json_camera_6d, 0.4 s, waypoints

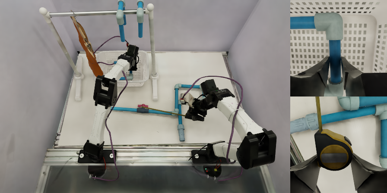R 268 99 924, -43 37 82, 22 -84 49, 54. L -99 -195 1158, -7 -16 98, 100 -2 7, 21. Camera 967, 0 -49 -87
{"right": {"position": [0.268, 0.099, 0.924], "rotation": [-0.873, -0.398, -0.282, 0.224, -0.840, 0.494], "gripper": 0.054}, "left": {"position": [-0.099, -0.195, 1.158], "rotation": [-0.006, -0.987, -0.161, 0.998, -0.017, 0.066], "gripper": 0.021}}

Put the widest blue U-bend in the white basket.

{"right": {"position": [0.269, 0.098, 0.924], "rotation": [-0.873, -0.399, -0.279, 0.227, -0.840, 0.492], "gripper": 0.030}, "left": {"position": [-0.092, -0.181, 1.171], "rotation": [-0.003, -0.992, -0.125, 0.999, -0.008, 0.040], "gripper": 0.044}}
